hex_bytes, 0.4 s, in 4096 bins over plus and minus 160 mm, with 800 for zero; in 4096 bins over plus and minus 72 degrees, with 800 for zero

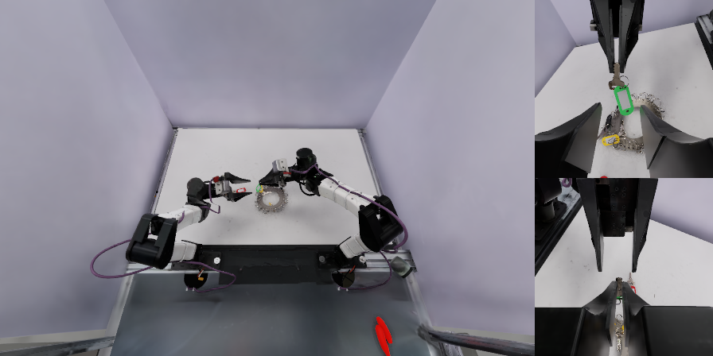R -22 716 419, -98 13 -15, -18 -28 94, 8. L -79 744 413, 98 -7 16, 17 29 -94, 48. Camera 956, 0 85 52, 100 0 0

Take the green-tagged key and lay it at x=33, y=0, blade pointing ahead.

7E68027FA7FF7FA805FFF7C57DD8F68097FA8307E2
